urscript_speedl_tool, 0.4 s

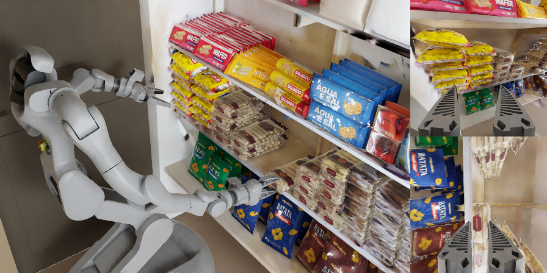R 289 1279 1523, 79 21 58, 17 -98 12, 49. L -185 1119 1947, 84 45 30, 33 0 -94, 119. Base. Camera 1308, 0 56 83, 100 0 0

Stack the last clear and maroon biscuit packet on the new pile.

speedl(in_tool([0.020, 0.013, -0.005, 0.00, 0.02, 0.00]), a=5) # right
rq_move(163) # right
speedl(in_tool([0.000, 0.000, 0.000, 0.00, 0.00, 0.00]), a=5) # left
rq_move(2) # left
set_base([0.000, 0.000, 0.000])
